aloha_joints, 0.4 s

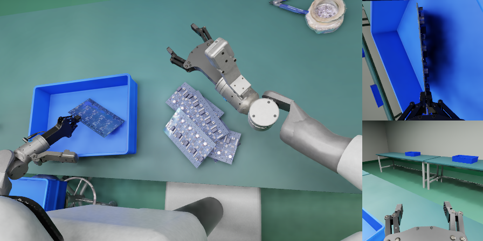R joints 48 57 -89 -108 54 -28 -15, 465 -43 316, 71 69 8, 70 -72 1, 71. L joints 41 49 -16 -89 57 -36 0, 337 410 64, 70 -40 -59, -51 29 -81, 2. Camera 151 -199 852, 21 26 -94, 5 -96 -26
[0.719, 0.858, -0.281, -1.553, 0.989, -0.630, 0.000, 0.03, 0.837, 0.997, -1.547, -1.891, 0.948, -0.481, -0.269, 0.99]

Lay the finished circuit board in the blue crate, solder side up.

[0.722, 0.866, -0.285, -1.566, 0.977, -0.621, -0.044, 0.30, 0.837, 0.997, -1.547, -1.891, 0.949, -0.482, -0.269, 1.00]
